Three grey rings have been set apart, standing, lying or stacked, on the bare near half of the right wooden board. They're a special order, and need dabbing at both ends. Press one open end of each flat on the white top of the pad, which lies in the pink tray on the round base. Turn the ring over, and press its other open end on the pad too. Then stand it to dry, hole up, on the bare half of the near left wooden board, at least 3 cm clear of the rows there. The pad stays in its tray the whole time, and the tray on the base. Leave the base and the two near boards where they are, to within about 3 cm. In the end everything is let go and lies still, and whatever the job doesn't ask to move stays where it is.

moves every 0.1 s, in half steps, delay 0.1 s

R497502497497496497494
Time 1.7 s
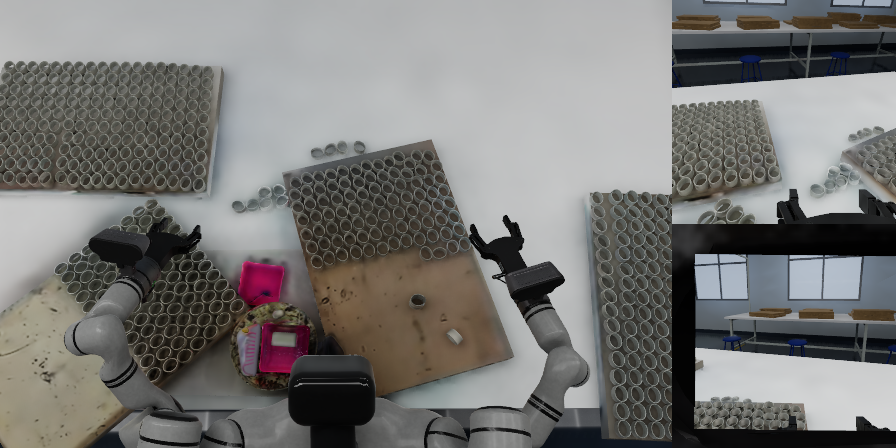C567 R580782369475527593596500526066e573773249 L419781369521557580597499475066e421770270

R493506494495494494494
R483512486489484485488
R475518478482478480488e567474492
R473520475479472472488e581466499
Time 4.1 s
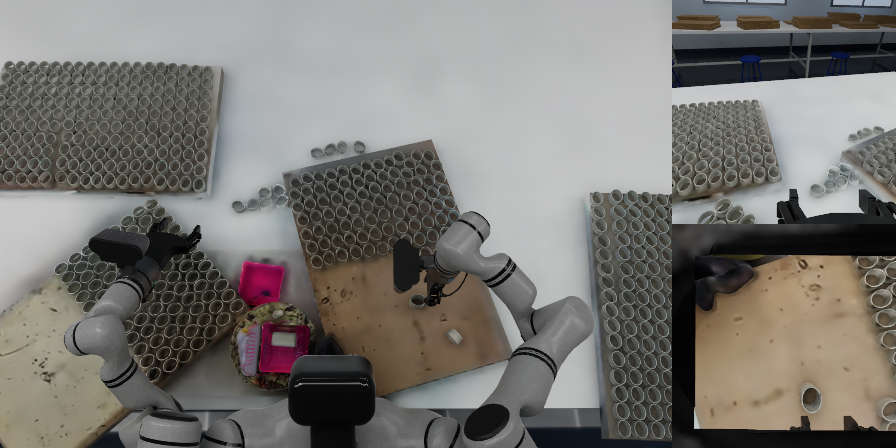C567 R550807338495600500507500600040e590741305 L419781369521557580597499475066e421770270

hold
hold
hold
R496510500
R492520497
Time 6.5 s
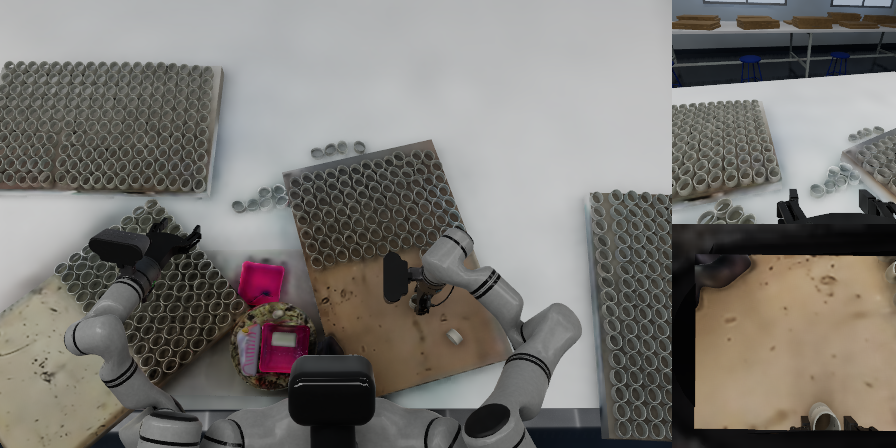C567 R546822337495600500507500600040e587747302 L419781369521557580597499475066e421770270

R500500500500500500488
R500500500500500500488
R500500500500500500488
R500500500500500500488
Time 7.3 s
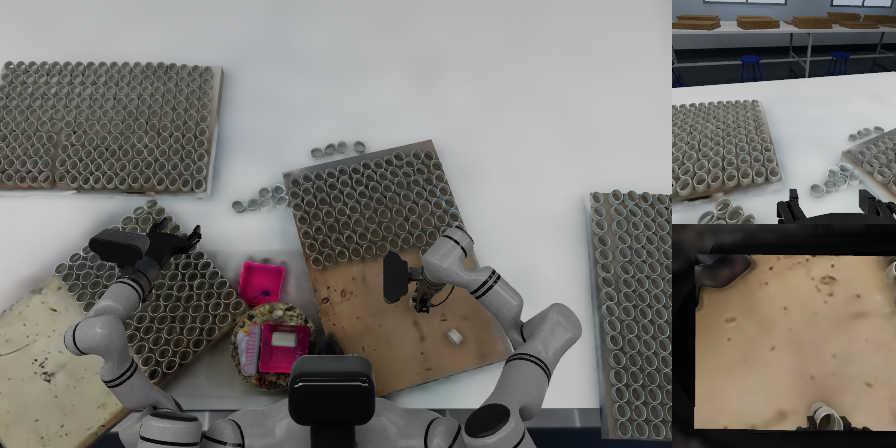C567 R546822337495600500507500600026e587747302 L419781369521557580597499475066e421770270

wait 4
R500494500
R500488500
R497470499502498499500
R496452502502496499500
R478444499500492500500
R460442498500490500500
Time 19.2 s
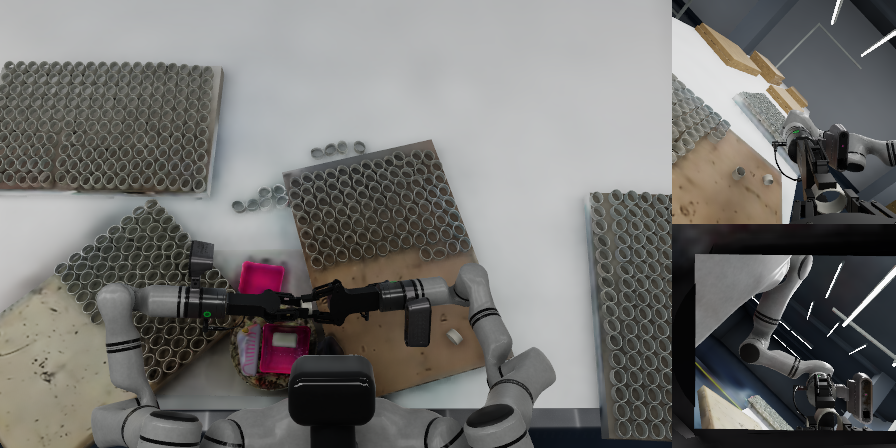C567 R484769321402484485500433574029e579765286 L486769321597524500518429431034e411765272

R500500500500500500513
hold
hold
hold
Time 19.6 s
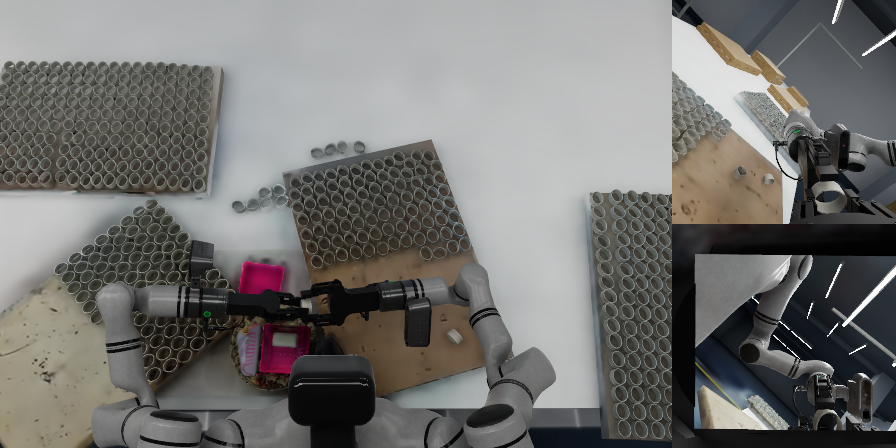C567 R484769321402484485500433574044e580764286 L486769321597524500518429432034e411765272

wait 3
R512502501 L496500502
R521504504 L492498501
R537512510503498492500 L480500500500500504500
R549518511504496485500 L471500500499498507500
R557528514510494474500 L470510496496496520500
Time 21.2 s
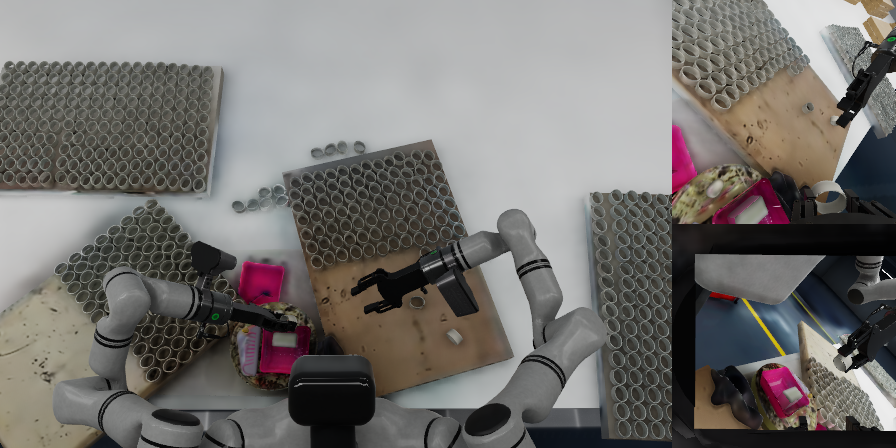C567 R512786328414544473449435556044e595742299 L476781317569573500561441447034e399753280

R561540523518488452500 L486536493492496550500
R562540525518488452500 L486534493492496550500
R560538526518490452500 L487534495491496548500
R559538524518490452500 L489534494490496546500
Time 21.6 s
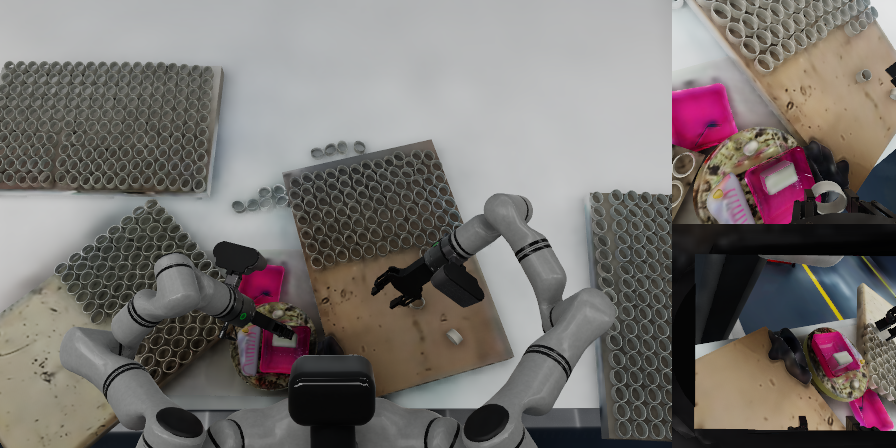C567 R526796332441576474422454542044e595731306 L472791314535594493584466458034e405743299

R559538524518488452500 L492532492488496547500
R560536526519486454500 L495528494490498542500e570452563
R558536527519486454500e475486522 L498524495492498536500e561454549
R552532523517490460500e473494519 L497514499495496524500
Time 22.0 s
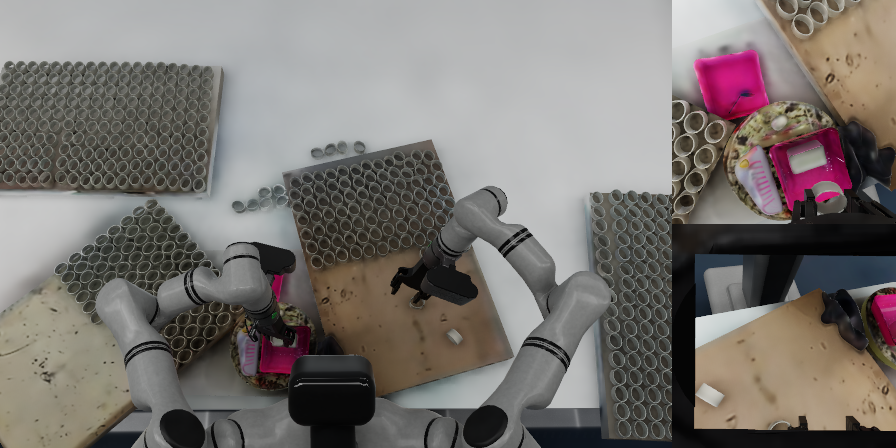C567 R538804337473594481407480531044e592724310 L470798312503599485593492463034e419735313

R542528516512490464500 L501508497498500514500
R529518511508492474500 L499506498499500507500
R515510509505494487500 Le497476508
R508506503502498495500 Le492476506
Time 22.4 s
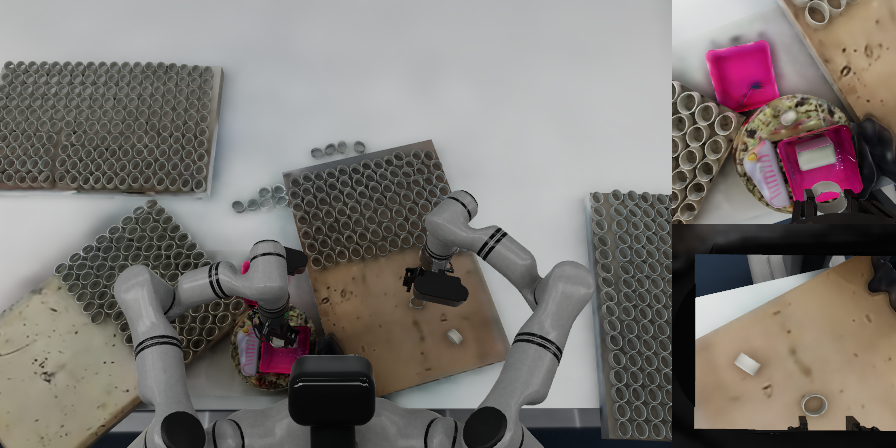C567 R546809339494599487403498525044e588723313 L469799311494598484593500464034e425732316

L500498504
hold
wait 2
R497510499 L502512505
R497520497 L504522509
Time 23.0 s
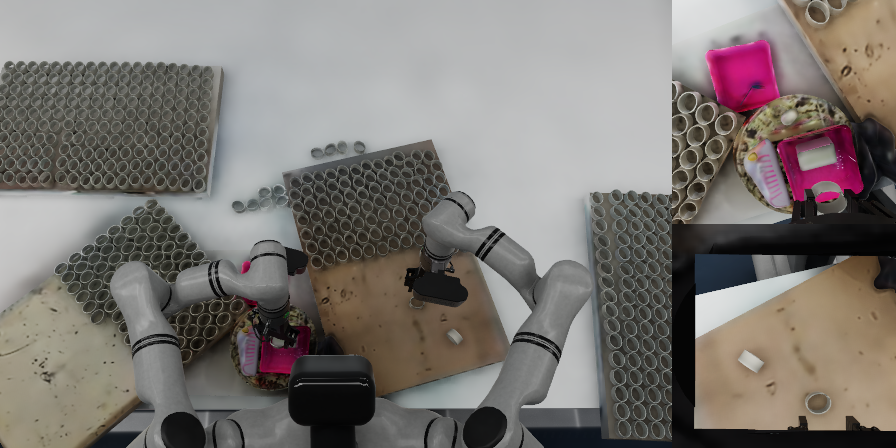C567 R547810340497599488403500524044e587724313 L469800312493598484593500464034e424730317

R494540492 L507542510
R494554487 L508556514
R494550487 L507548510
R494540492 L505536506
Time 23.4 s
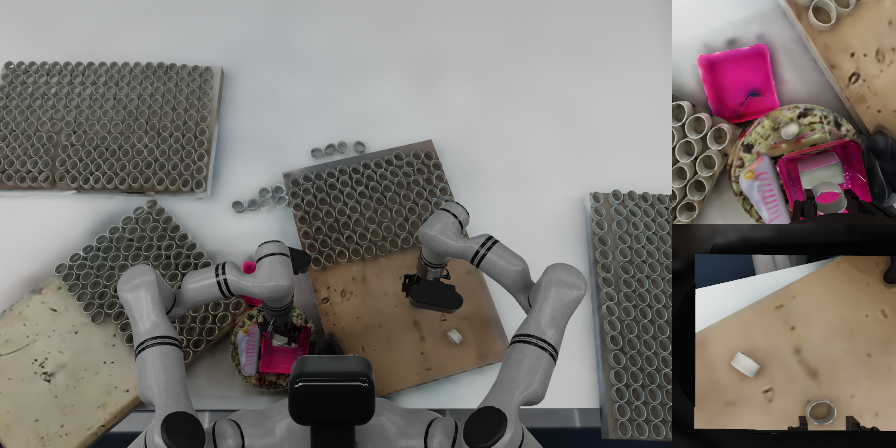C567 R546818338497599488403500524044e587728313 L471808314493598484593500464034e425733316

R498534495 L503528501
R498530496 L502524499
R499520498 L501518497
R499514498 L501514497
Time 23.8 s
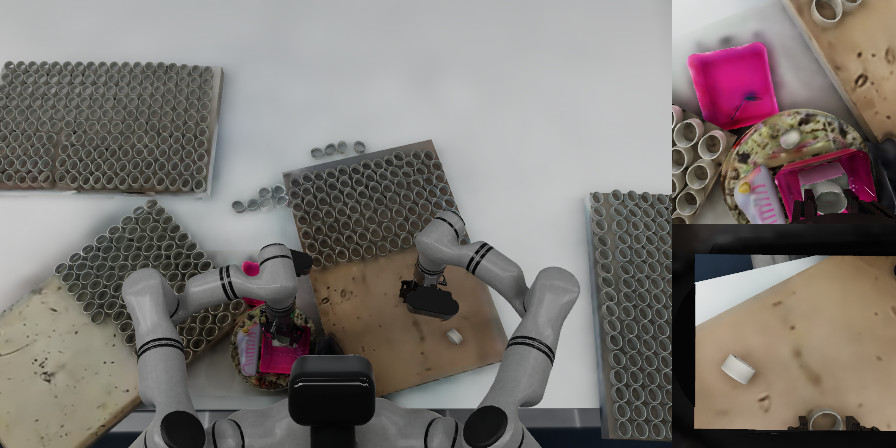C567 R545825337497599488403500524044e586731312 L471814315493598484593500465034e425736315

R502508499 L501508497
L502506499
L500506500
L500504500
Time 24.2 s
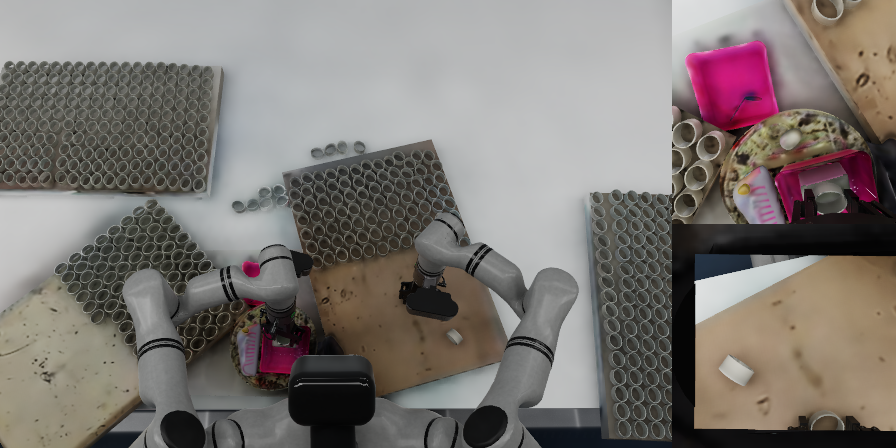C567 R545826337497599488403500524044e586732312 L471815315493598484593500464034e425737315

L502504499
L502504499
L500504500
L500504500
L502504499
L502504499
L500504500
L500504500
L502504499
R500500500500500500494 L502498499
R500500500500500500494 L500494500
R500500500500500500488 L496474500
R500500500500500500488 L492458497
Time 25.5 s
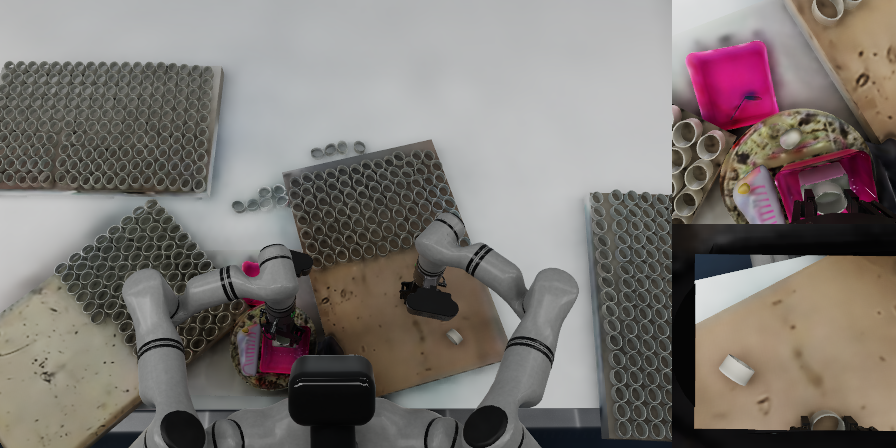C567 R546826337497599488403500524038e586732311 L471813315494598483594500465034e425736315

R500500500500500500488 L464458494500504500500
R500500500500500500488 L440464489
R500500500500500500494 L405480483501506502500
R500500500500500500494 L385494477500508500500
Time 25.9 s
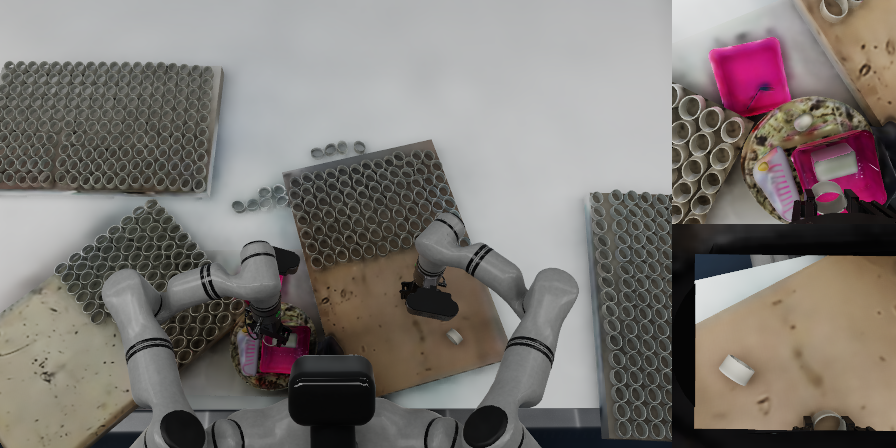C567 R546826337497599488403500524034e586732311 L465806313494598484593500463034e420733314

R500494500500500500494 L372502474499506503500
R500490500500500500504 L371504472499504503500
R497470499 L373502471500504500500
R495454498 L371502470501504502500
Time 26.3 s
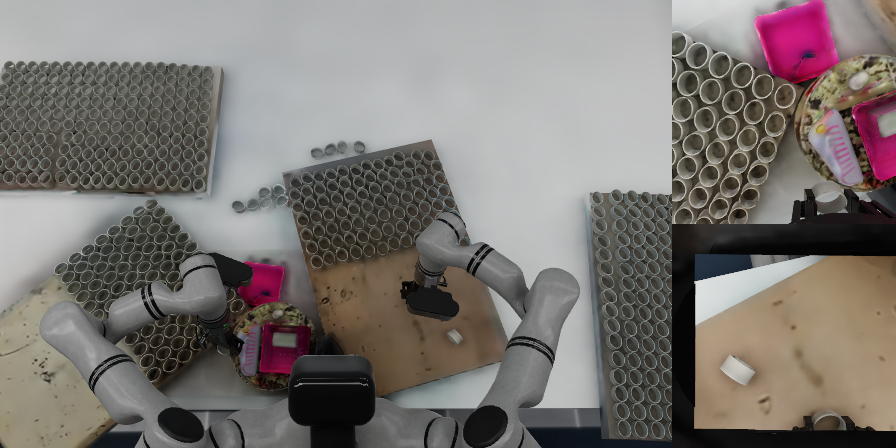C567 R546825337497599488403500524034e586731312 L438806308493599484589499455034e397729299

R479442496502502499500 L370504468499504503500
R464438492 L371504470499506503500e445472391
R432446484500500500500 L369502471499504503500e458472392
R412454480500502500500 L371504466499502503500
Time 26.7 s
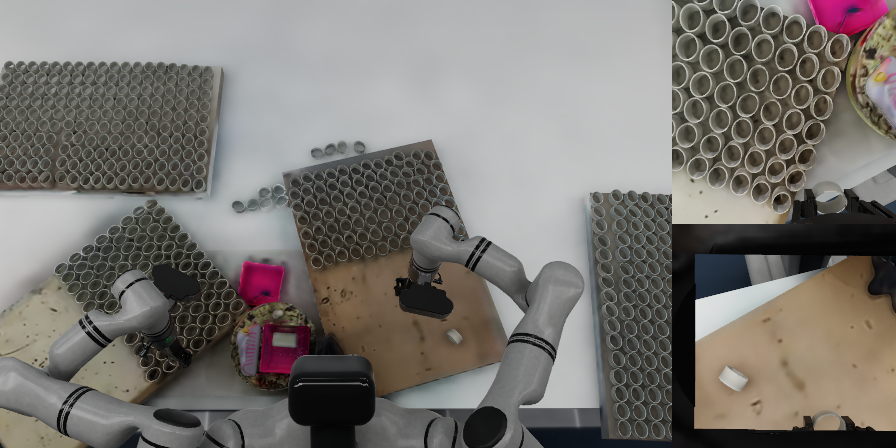C567 R541815336497599489404500526034e586727313 L416806304492599485586499449034e383724280

R391462472 L371504466499502503500
R386466470500500500500 L371502466499504503500
R382468467 L376506468499504503500
R385470468500500500500 L378510467498504501500
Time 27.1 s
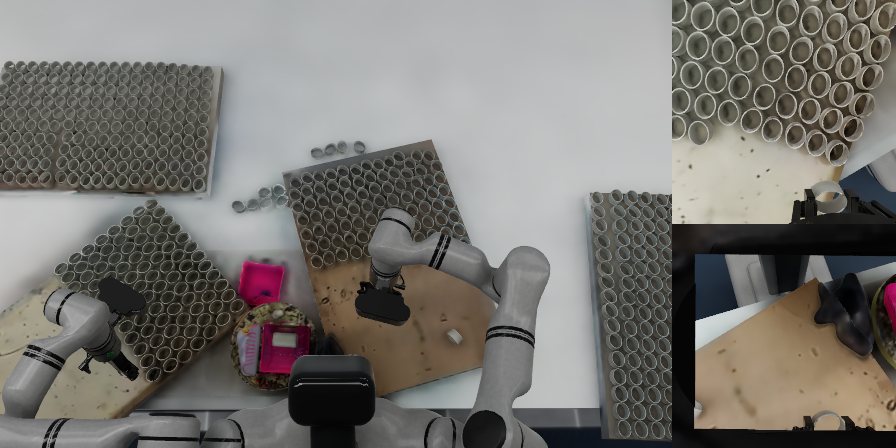C567 R519806331497599489405500530034e570724319 L386807297490599486582500443034e379716260

R384476466500502500500e398500508 L379516469500504500500
R383480464e393500500 L381522470501504502500
R384488460500500500500 L384526471500504500500e502526490
R383492463500502500500 L386530474500506500500e502536505
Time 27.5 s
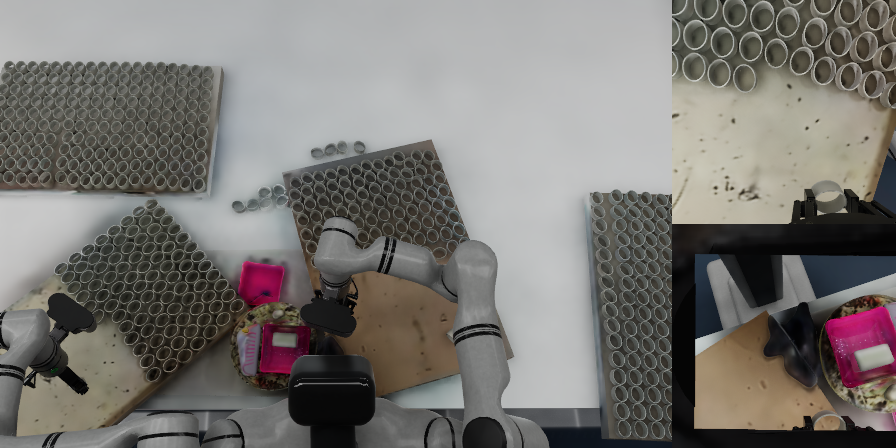C567 R495801325496599489406500533034e549723321 L360811291489598486579500439034e379715254

R395494466 L397536476500506500500
R407494469500502500500 L405536483502506499500
R437496478 L431540492
R461498482 L455544498500502500500
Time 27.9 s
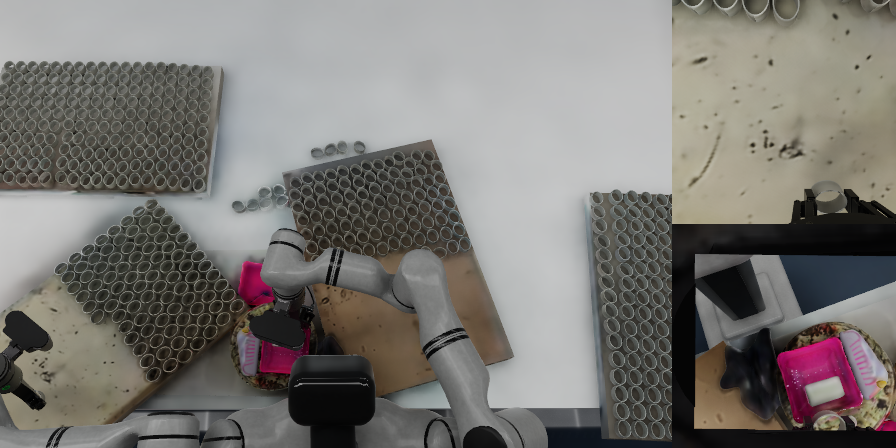C567 R477800320496599489407500536034e531720317 L340817286488598486576500435034e379721257

R483498490 L483540506
R493498494 L499534507
L503522507
L501512502
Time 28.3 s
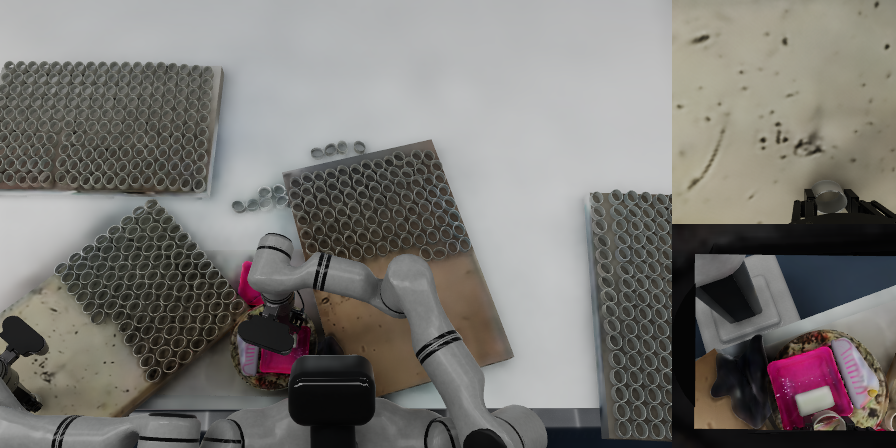C567 R472800318496599489407500536034e527719315 L334825285488598486576500434034e381727263

L501508502
L499508503
L499506503
L499506503
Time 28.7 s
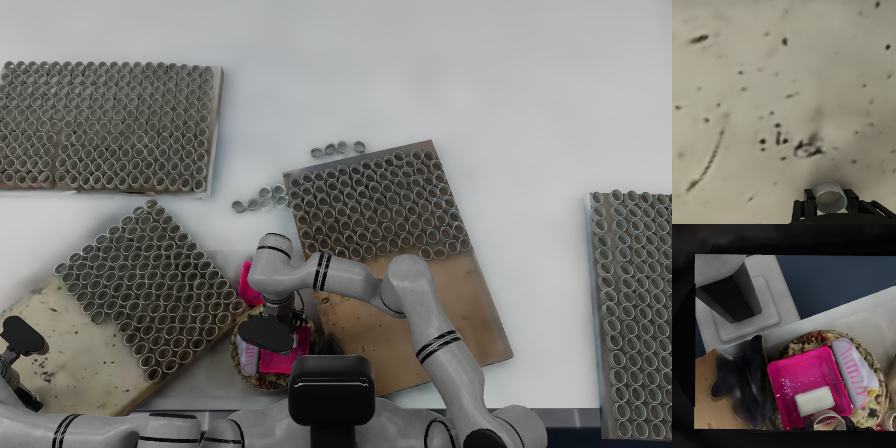C567 R472800318496599489407500536034e527719315 L334825285489598486576499434034e381728264

L499506503
L499506503
L499506503
L499506503
L499506503
L499506503
L499506503
L499506503
L499506503
R498512496 L499506503501500502514
R499522492 L499506503501500502513
R498542486 L500506500502502499509
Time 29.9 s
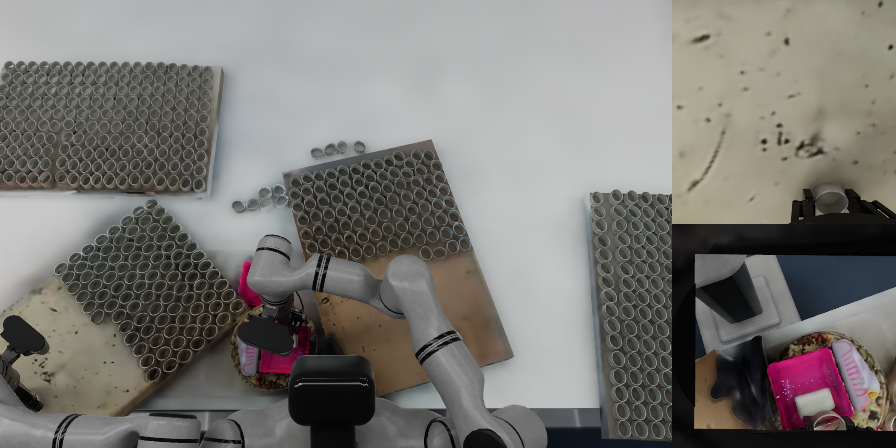C567 R472800317496599489406500535034e526719314 L334825286488598486576500435038e381728264

R496554482
R495550485
R498538490
R499530498
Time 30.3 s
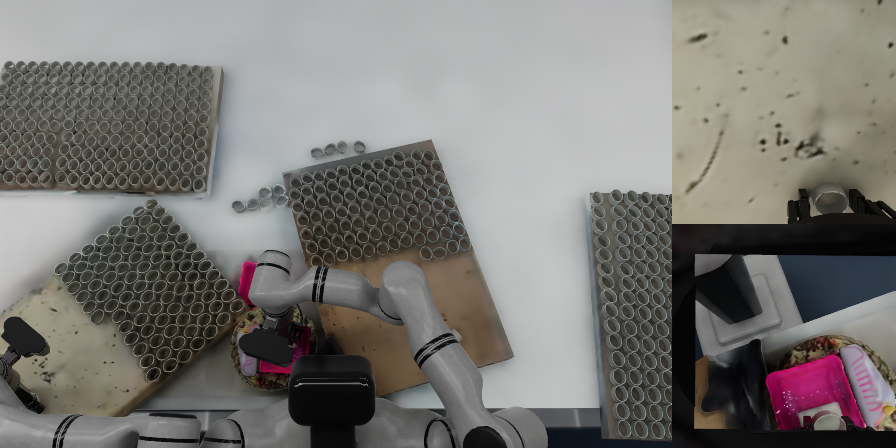C567 R471810314496599489406500535034e526725313 L334826285488598487575500434046e381728264

R500526500e500498500
R501518502e499492503
R497508503
R498504505
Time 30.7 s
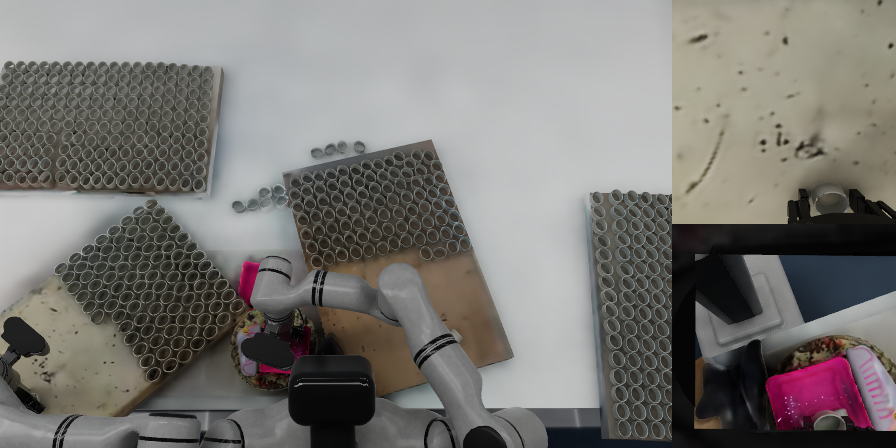C567 R471815313496599489406500535034e526726313 L334826285489598487575500434046e381728264

R500502504
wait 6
R501496502 L503490501
R500490500 L503480501
R500472500 L506456504
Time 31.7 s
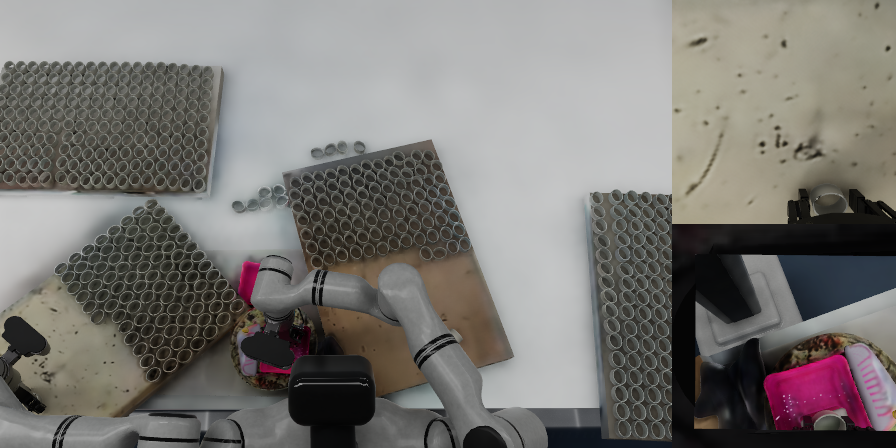C567 R471815314496599489406500535034e526725313 L334825286489599487575500434046e381727263

R499458498499500503500 L511438504499500498500
R500452500500500515500 L535434511503504488500
R501452502500500524500 L559438513504506480500
R504464509500500535500e610502534 L590454519507508471500
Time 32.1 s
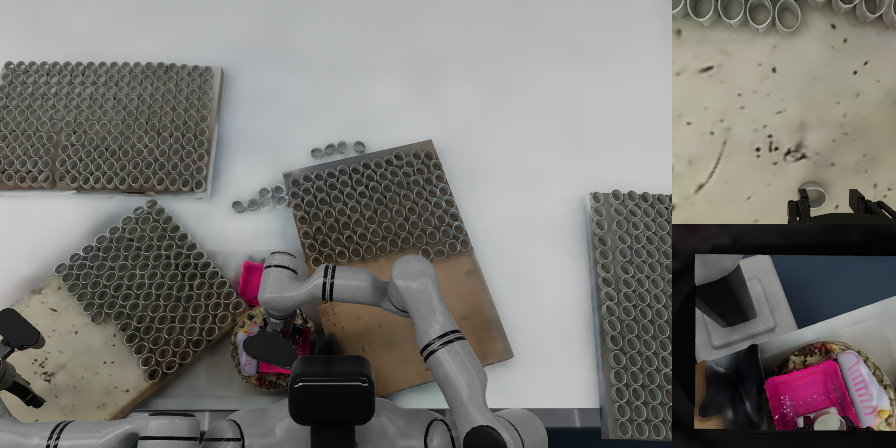C567 R471807313489599489406493535034e533723316 L341814288495599489574496433046e379721260

R501474508502500545500e631522525 L608466522510510463500
R507478506500500548500 L618472524511512460500
R506482508500502550500 L618472524511512460500
R506482508500502550500 L621474525511512460500
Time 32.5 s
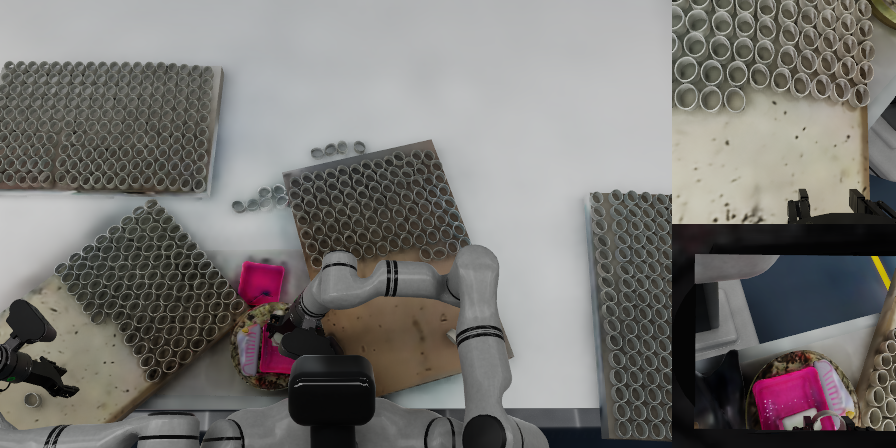C567 R470801313462592488411467532034e554727321 L360807293517598495567485427046e379719258

R507482506500502550500 L623474526511512460500
R507482506498504549500 L623474526512512458500e507538506
R506484504496502550500 L623474526512512458500e509544509
R504482500496502550500 L625478525510514458500
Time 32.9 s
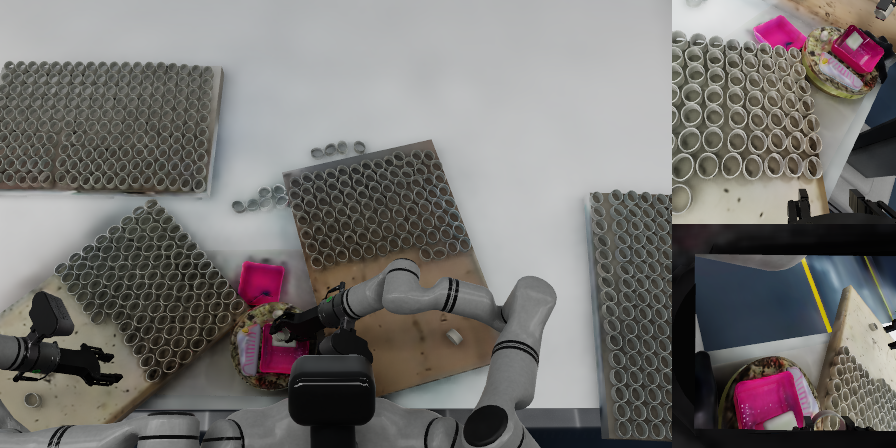C567 R470797314428569489432433529034e580743308 L389801299549587501552472419046e380724258

R505482502493504549500 L626474527512514458500
R502480499494504551500 L625472530513514459500
R501480497492504552500e483576407 L624472528513514459500
R499478492492500552500 L626472527512514458500
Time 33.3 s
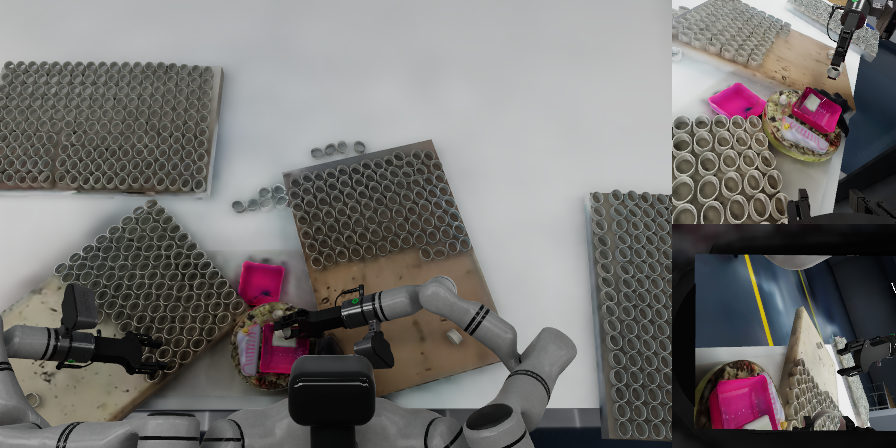C567 R472793315408538489460412527034e587758290 L414796305572569502535466412046e383733260

R497474493492498552500 L626472527512512458500
R497474493493498547500 L626472527512514458500
R495474494493498543500 L626472527510514458500
R496480495495498528500 L614474524510512463500
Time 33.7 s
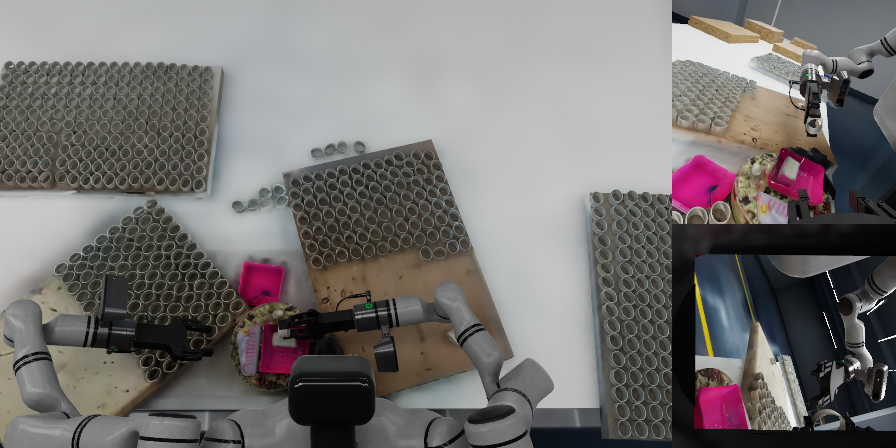C567 R472790315401505488491404528034e578767281 L440790311590544500516467407046e388744266

R496484495497498519500 L599476521509510465500
R497490499500498509500 L570484515505508476500
R497492497 L545490508504506485500
R497492499 L520496504502502495500
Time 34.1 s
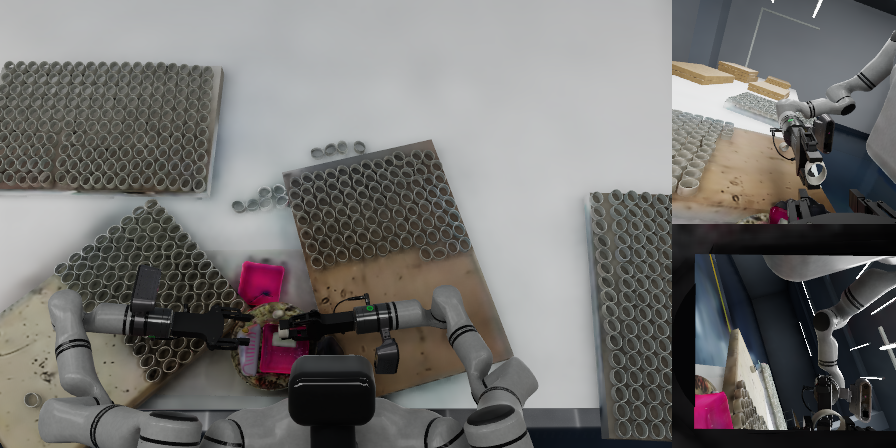C567 R472788314401495487501404530034e573769282 L456786314596526496504469405046e395752271

R500496500 L506498499
hold
hold
hold
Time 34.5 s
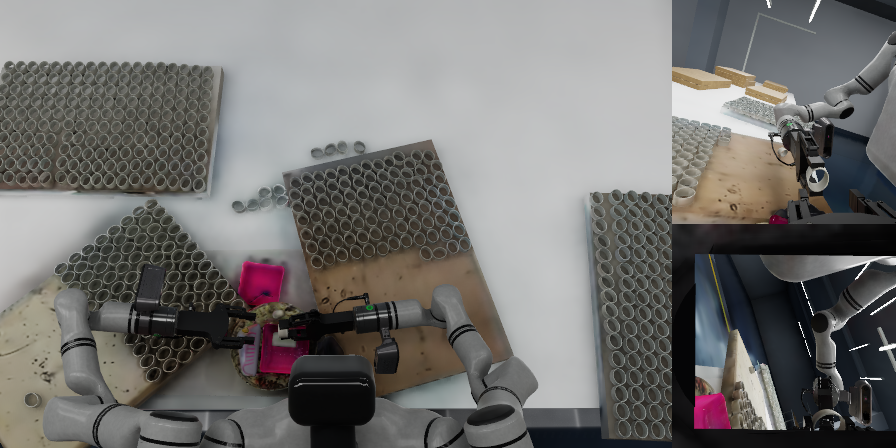C567 R472788314401494487502405530034e573769282 L459785315597524495503470405046e396754272

hold
L513504501
L526506499499500498500
L544510496
L555512495501498497500
L547512497
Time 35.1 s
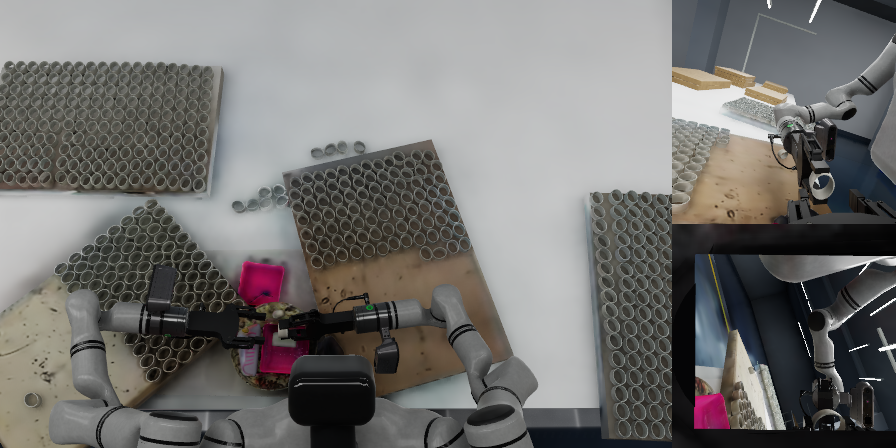C567 R472788314401494486502405530034e573769282 L465786315597523496503471404046e398756270

L536510497
L525506498
L519506498
L510504498
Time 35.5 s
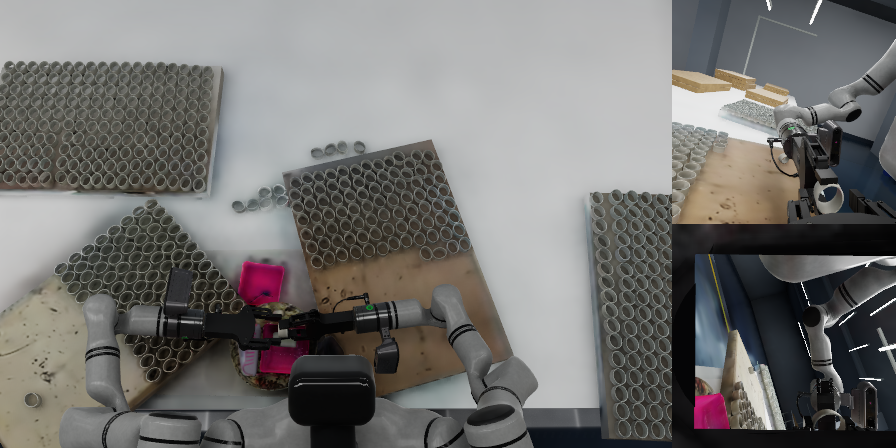C567 R472788314401494486502405530034e573769282 L472788315597522497503471404046e401759268

L504502498
hold
hold
L502502499498500501494
L502502499498500501494
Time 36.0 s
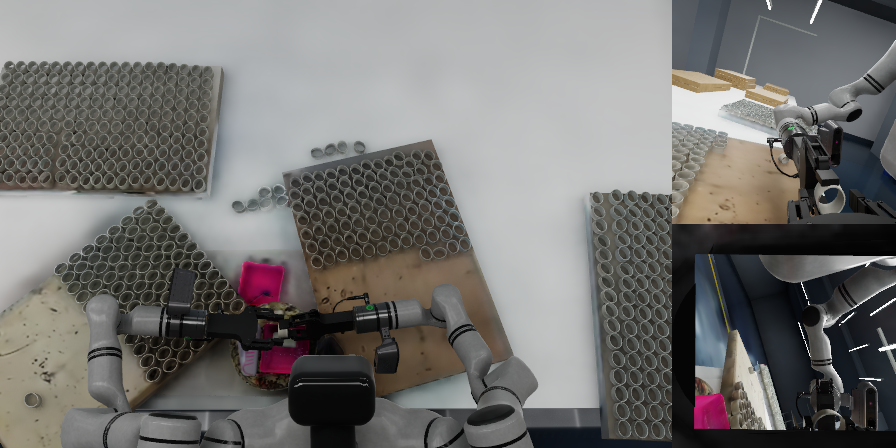C567 R472788314401494486502405530034e573769282 L473788315597522497503471404046e401760267

L502502499500502500488
L500500500500502500488
L500500500500500500488
L499500498500500500488
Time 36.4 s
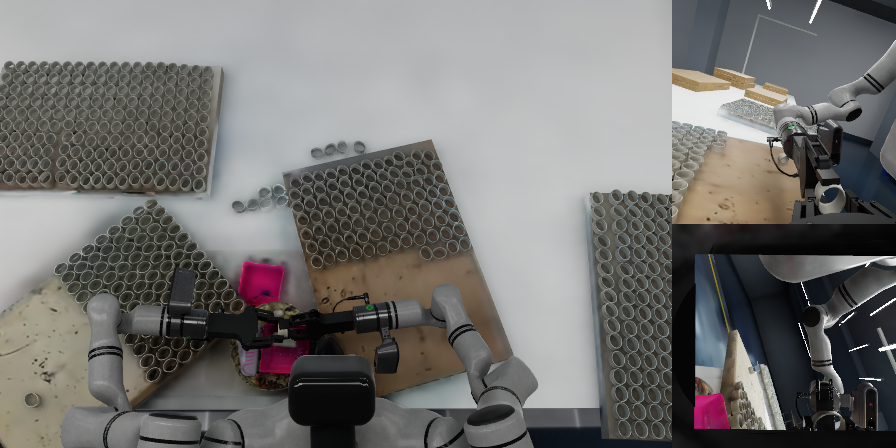C567 R472788314401494486502405530034e573769282 L473788314597522496503471404031e401760268

L500500500500500500488
L498500501500500500488
L498500501500500500494
L500500500500500500494
